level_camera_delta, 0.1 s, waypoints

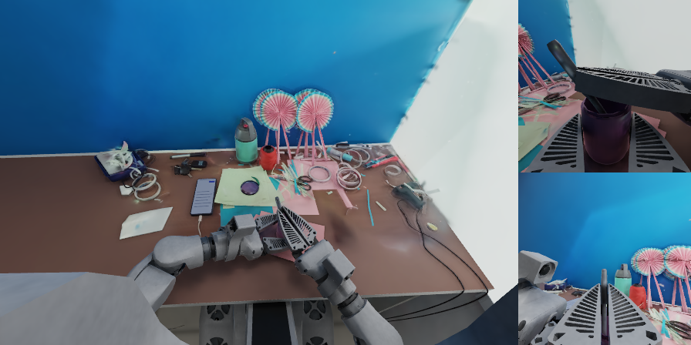R 63 500 308, -55 -20 81, 83 -1 56, 10. L 93 579 301, 89 29 36, 38 -1 -93, 83. Base. Head 0 47. Camera 627, 0 74 68, 100 0 0

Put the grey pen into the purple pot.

R500502499500500500495 L500499500500500500460 B500500500 E500495
